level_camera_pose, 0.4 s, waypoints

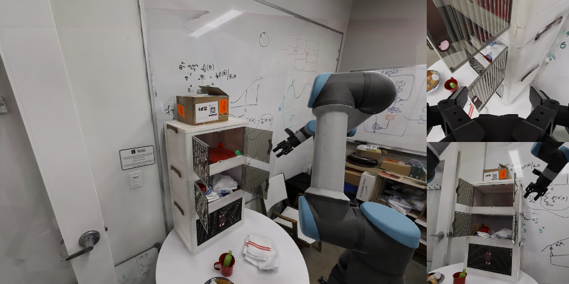R 397 403 1022, -76 65 8, 10 0 99, 85. Camera 1016, 0 30 95, 100 1 0
R599601506424565508510500599085

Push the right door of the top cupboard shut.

R584575519431572508511500599085
